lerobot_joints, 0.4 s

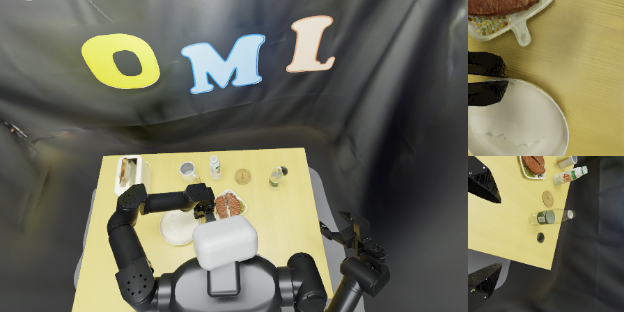R joints 31 -7 -60 -140 -2 44 79, 270 -442 247, 77 31 -56, 37 -93 -1, 92. L joints -79 32 -115 -98 -21 2 -78, 356 145 39, -7 28 -96, -25 93 29, 3. Camera -26 -30 1389, 47 -2 -88, -5 -100 -1
{"right_j1.pos": 30.7, "right_j2.pos": -6.8, "right_j3.pos": -60.4, "right_j4.pos": -139.9, "right_j5.pos": -1.9, "right_j6.pos": 43.8, "right_j7.pos": 78.5, "right_grip.pos": 100, "left_j1.pos": -79.0, "left_j2.pos": 31.6, "left_j3.pos": -114.7, "left_j4.pos": -97.9, "left_j5.pos": -20.7, "left_j6.pos": 1.6, "left_j7.pos": -77.7, "left_grip.pos": 3}

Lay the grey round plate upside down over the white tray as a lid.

{"right_j1.pos": 30.7, "right_j2.pos": -6.8, "right_j3.pos": -60.4, "right_j4.pos": -139.9, "right_j5.pos": -1.9, "right_j6.pos": 43.8, "right_j7.pos": 78.5, "right_grip.pos": 100, "left_j1.pos": -81.6, "left_j2.pos": 33.6, "left_j3.pos": -113.3, "left_j4.pos": -101.9, "left_j5.pos": -19.3, "left_j6.pos": 2.2, "left_j7.pos": -80.3, "left_grip.pos": 0}
